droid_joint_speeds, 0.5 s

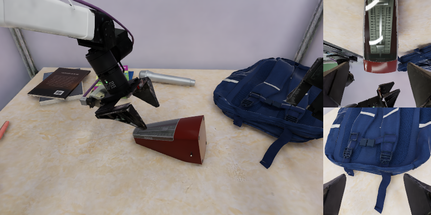R joints -1 38 24 -5 17 24, 283 -347 182, 89 -30 -34, -40 -87 -29, 90. L joints -25 117 93 -62 27 -98, 323 34 113, -15 -43 -89, 95 -31 -1, 89. Camera -97 -4 464, 79 0 -62, 1 -100 1

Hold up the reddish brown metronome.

[0.00, 0.00, 0.00, 0.00, 0.00, 0.00, 0.00, -0.08, 0.07, -0.12, 0.22, 0.00, -0.11, 0.01]
